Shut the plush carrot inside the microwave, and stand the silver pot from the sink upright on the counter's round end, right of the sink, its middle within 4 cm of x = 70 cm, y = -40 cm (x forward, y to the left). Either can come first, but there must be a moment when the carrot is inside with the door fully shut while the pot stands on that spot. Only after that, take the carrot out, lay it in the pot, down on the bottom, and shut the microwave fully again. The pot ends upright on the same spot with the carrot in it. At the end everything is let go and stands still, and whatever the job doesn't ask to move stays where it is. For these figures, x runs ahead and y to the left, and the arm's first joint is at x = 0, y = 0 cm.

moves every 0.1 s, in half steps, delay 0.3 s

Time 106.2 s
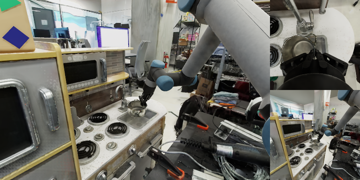C521 R516601451477595521570500572007

R658502700500510500493
R680500700500510500493
R656498658500508500493
R616498612
R575498570
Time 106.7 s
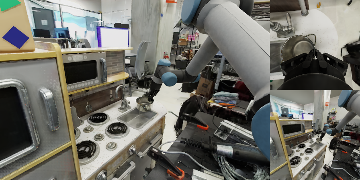C521 R532602474479595522572500569007

R542498537
R520500517
R508500508
R504500505
hold
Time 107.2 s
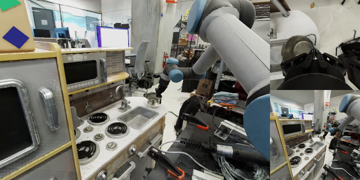C521 R548602490479595523574500567007

hold
hold
hold
hold
R497504499
